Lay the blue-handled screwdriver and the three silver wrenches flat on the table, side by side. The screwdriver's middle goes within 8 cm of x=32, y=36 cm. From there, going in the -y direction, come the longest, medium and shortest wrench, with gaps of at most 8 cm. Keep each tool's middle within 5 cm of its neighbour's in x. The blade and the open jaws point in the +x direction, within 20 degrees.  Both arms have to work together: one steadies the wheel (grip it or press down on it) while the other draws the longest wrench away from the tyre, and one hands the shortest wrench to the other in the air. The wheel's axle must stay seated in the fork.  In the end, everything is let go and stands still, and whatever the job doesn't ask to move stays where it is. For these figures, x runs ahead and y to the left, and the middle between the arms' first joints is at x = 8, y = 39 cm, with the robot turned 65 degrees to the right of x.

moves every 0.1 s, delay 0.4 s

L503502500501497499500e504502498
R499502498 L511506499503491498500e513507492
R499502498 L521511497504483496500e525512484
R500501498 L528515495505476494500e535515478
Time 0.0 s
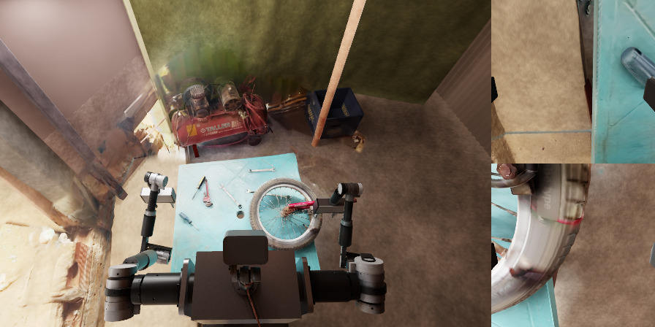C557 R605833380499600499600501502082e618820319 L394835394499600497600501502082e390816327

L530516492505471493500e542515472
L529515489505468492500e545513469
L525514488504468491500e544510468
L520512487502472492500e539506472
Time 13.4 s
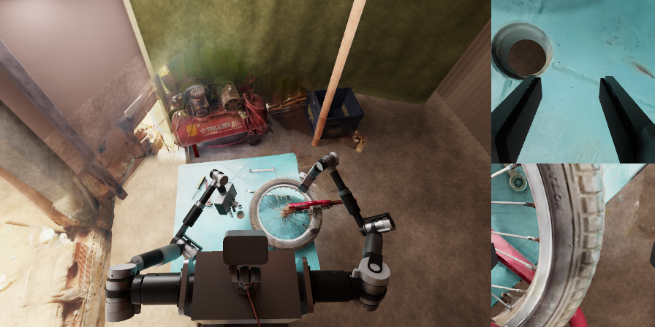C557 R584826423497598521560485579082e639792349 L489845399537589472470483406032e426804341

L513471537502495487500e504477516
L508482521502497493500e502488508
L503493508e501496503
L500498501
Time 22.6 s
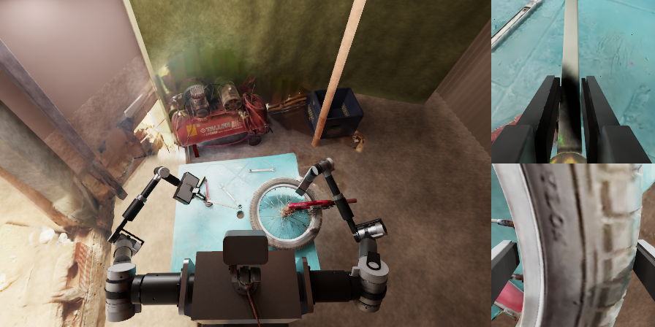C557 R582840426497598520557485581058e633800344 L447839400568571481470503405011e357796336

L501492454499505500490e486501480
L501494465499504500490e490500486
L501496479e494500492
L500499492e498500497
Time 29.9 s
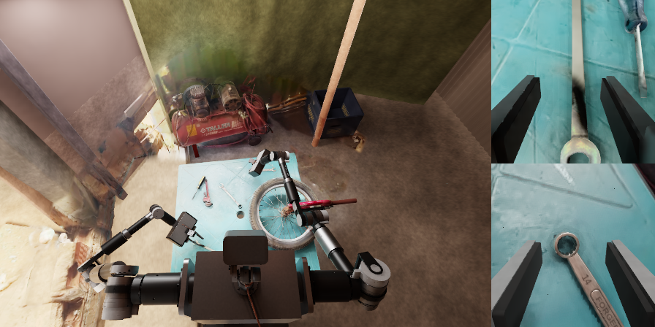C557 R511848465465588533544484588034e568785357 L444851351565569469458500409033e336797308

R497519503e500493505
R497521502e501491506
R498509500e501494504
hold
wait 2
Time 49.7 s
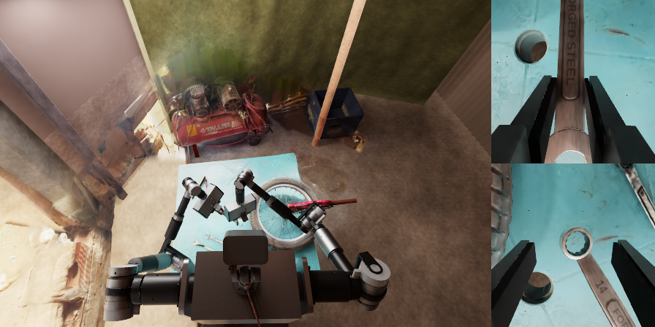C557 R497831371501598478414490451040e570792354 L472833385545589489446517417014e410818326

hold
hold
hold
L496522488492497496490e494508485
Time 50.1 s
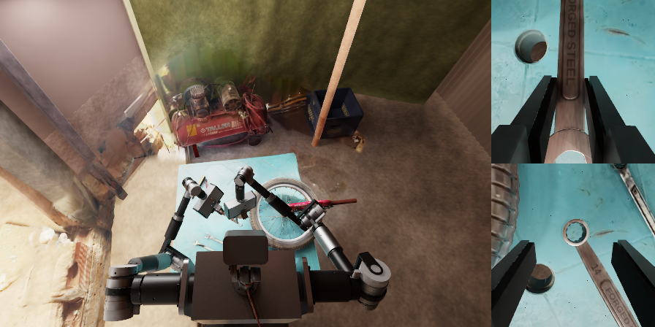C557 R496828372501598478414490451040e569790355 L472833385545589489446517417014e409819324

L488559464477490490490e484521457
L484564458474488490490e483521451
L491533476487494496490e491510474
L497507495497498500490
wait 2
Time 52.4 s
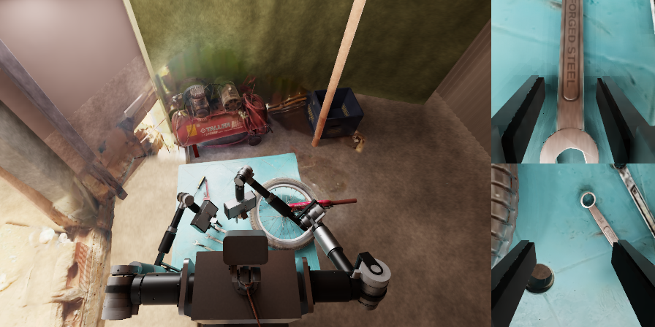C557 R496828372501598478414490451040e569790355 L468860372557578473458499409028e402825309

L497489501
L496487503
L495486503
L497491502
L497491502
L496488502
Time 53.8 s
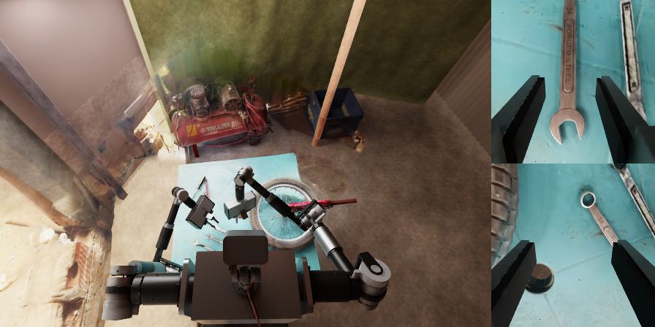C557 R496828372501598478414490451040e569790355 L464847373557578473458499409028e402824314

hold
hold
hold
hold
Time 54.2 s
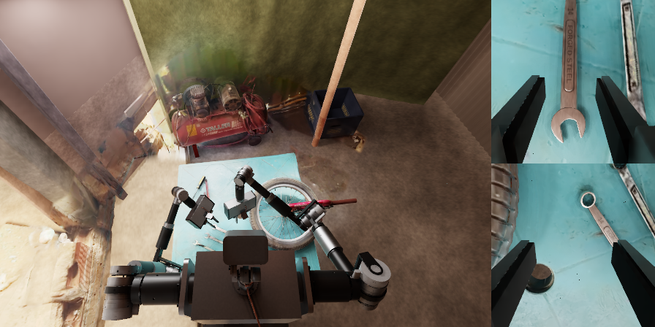C557 R496828372501598478414490451040e569790355 L464847373557578473458499409028e402824314

hold
hold
hold
hold
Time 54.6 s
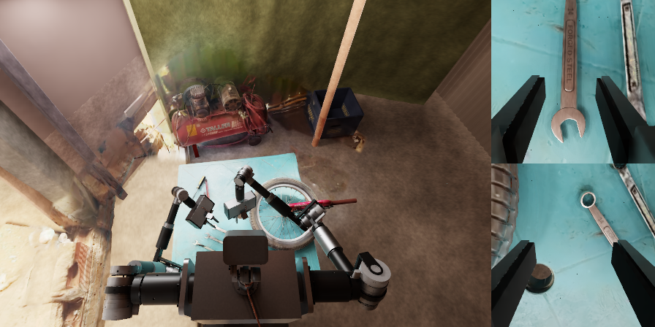C557 R496828372501598478414490451040e569790355 L464847373557578473458499409028e402824314

hold
hold
hold
hold
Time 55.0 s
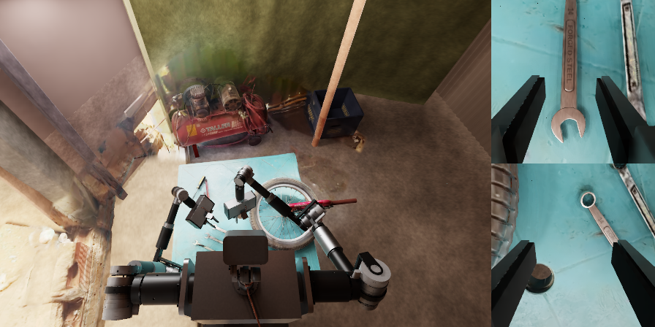C557 R496828372501598478414490451040e569790355 L464847373557578473458499409028e402824314

done
